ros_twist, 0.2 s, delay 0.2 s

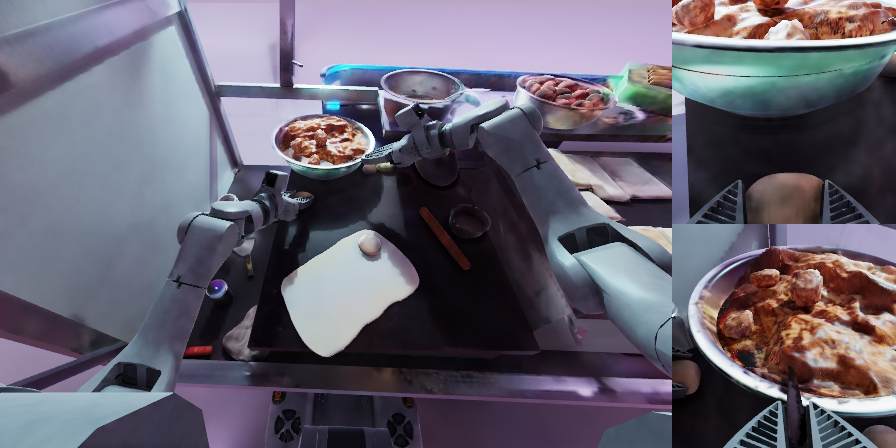R 694 -52 128, 45 68 -58, 84 -54 0, 15. L 634 154 19, 79 -29 -53, -35 -94 0, 53. Base. Head 0 50. Camera 53 23 580, 64 2 -77, 3 -100 0

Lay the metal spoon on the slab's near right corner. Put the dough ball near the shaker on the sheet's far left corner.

right_twist: {linear: {x: -0.013, y: -0.023, z: 0.036}, angular: {x: 0.00, y: 0.00, z: 0.00}}
right_gripper: {position: 0.011}
left_twist: {linear: {x: 0.001, y: 0.000, z: 0.007}, angular: {x: 0.00, y: 0.00, z: 0.00}}
left_gripper: {position: 0.049}
cmd_vel: {linear: {x: 0.000, y: 0.000}, angular: {z: 0.00}}
head: {pan: 0.00, tilt: 0.00}
